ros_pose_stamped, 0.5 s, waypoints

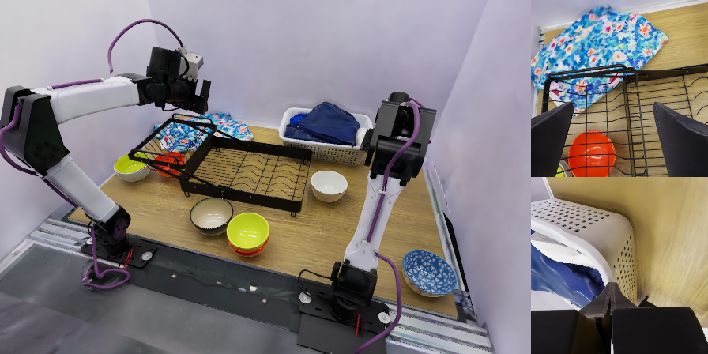R 522 -325 115, 59 2 -81, -81 5 -59, 0. L 413 238 261, 92 2 -39, -5 -98 -17, 85. Camera -330 -207 652, 74 20 -65, 27 -96 0
right_pose: {position: {x: 0.5220, y: -0.3253, z: 0.1147}, orientation: {x: -0.657, y: 0.687, z: -0.207, w: 0.230}}
right_gripper: {position: 0.0000}
left_pose: {position: {x: 0.4127, y: 0.2378, z: 0.2614}, orientation: {x: -0.832, y: 0.070, z: -0.547, w: 0.056}}
left_gripper: {position: 0.0850}

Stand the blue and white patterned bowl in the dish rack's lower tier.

right_pose: {position: {x: 0.5117, y: -0.4083, z: 0.0952}, orientation: {x: -0.668, y: 0.682, z: -0.207, w: 0.211}}
left_pose: {position: {x: 0.4128, y: 0.2379, z: 0.2616}, orientation: {x: -0.832, y: 0.069, z: -0.548, w: 0.056}}
